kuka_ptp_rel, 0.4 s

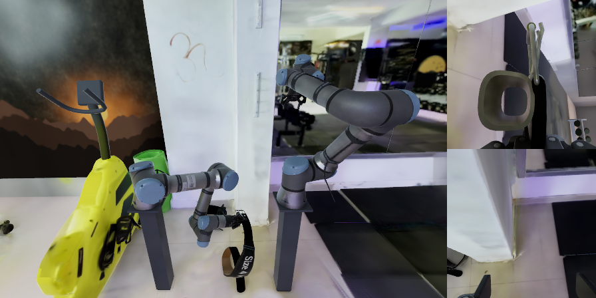R joints -73 -54 -111 -78 80 17, 372 -454 1079, 48 -2 -88, -3 -100 1, 87. L joints -147 -191 -103 96 84 -79, 160 -153 388, 43 -84 -32, 0 -36 93, 9. Camera -843 -76 1275, 93 5 -35, 4 -100 -4

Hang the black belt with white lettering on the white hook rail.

L: PTP_REL {A1 8.44, A2 5.62, A3 -3.57, A4 3.17, A5 -15.98, A6 2.60}
L: GRIP(0.1)
